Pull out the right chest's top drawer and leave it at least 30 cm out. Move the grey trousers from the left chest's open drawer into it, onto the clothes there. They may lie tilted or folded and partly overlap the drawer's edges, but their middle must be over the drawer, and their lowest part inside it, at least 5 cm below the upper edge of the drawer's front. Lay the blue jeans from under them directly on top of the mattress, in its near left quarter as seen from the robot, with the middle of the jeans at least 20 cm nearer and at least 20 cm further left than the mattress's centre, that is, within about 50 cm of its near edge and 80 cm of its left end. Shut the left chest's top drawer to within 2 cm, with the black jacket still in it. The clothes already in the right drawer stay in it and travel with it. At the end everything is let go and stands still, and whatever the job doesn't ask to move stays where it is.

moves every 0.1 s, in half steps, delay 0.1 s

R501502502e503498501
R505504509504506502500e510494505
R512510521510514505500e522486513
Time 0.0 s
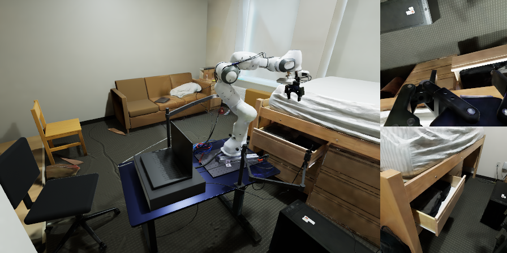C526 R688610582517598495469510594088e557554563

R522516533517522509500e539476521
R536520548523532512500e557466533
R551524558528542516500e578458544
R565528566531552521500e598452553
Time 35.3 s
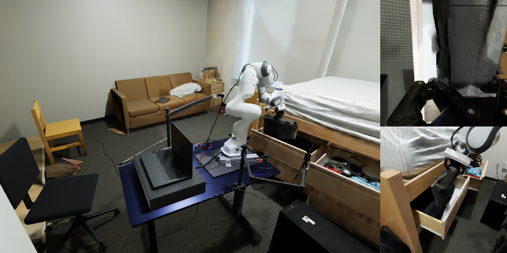C526 R718687673524596516574471561068e623557615

R477396451508504502490
R473434474508502502490
R471462494505500501490
R474478504
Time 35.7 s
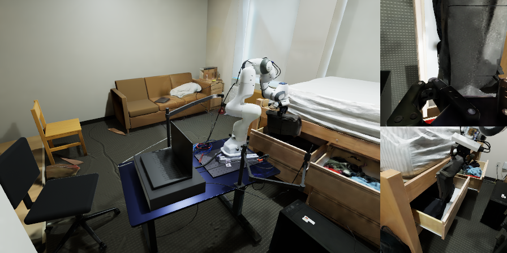C526 R718676666524595518575470559068e619551605

R480482505
R484480505
R490478503
R494480501
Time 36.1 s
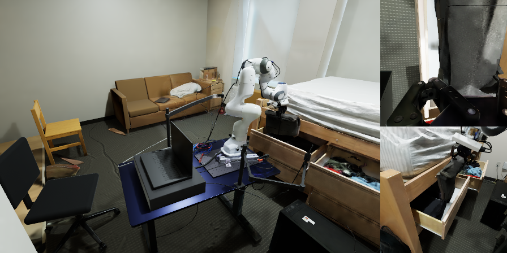C526 R715676667524595518575470559068e618550604

R497486499
R499494498
hold
hold
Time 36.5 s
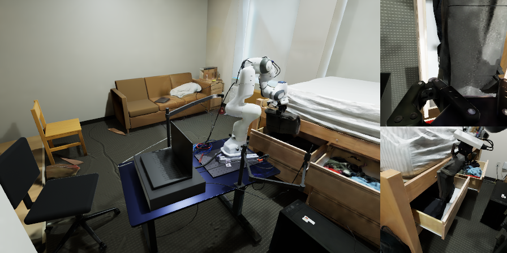C526 R715673666524595519575469559068e617549602

R501504502
R503504501
R504504502
R504502502
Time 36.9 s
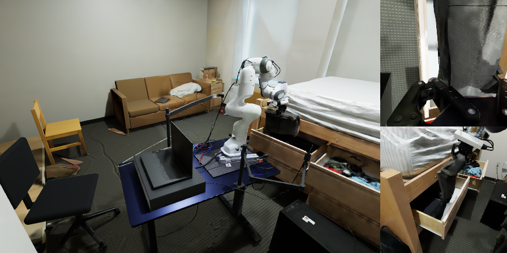C526 R715673666524595519575469559068e617549602

R504502502
R504502502
R504502502
R504502502
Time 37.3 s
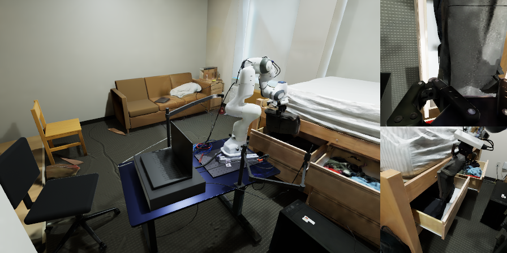C526 R715673666524595519575469559068e617549602

R504502502
R504502502
R504502502
R504502502
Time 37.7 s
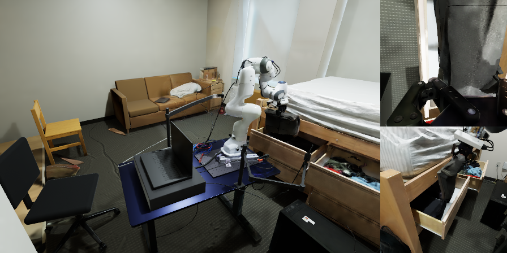C526 R714674666524595519575470559068e617549602

R504500502
R505498504
R504498502
hold
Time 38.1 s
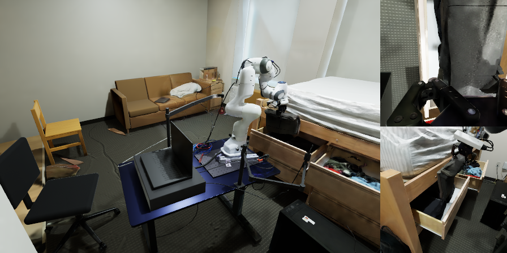C526 R715674666524595519575469559068e617550602

hold
hold
hold
hold
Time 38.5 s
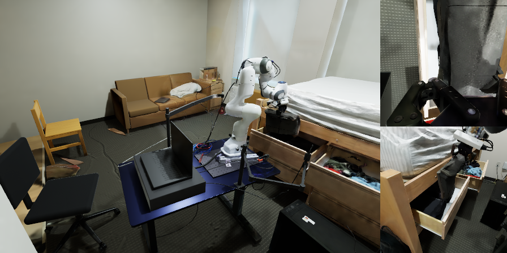C526 R715674666524595519575469559068e617550602

hold
hold
hold
hold
